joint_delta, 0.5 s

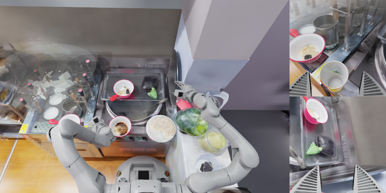R joints 21 -79 -75 -121 21 -35 41, 685 -220 432, 76 33 -57, 63 -14 76, 70. L joints -65 36 171 -142 -158 -56 54, 511 383 186, 55 47 -69, 63 -78 -3, 103. Camera -94 25 1429, 57 -2 -82, -1 -100 2

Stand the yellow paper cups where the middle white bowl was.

done
